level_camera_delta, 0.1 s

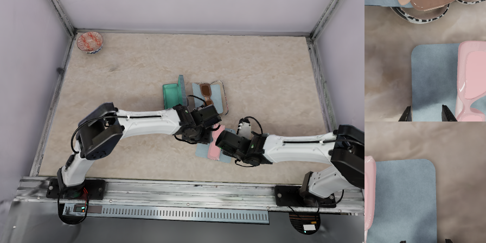R 178 908 320, -8 89 46, 95 20 -23, 29. L 64 902 355, 28 95 17, 94 -24 -24, 29. Camera 932, -1 91 42, 100 1 0

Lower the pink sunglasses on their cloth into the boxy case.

R504507498500500501501 L491511496499499503501
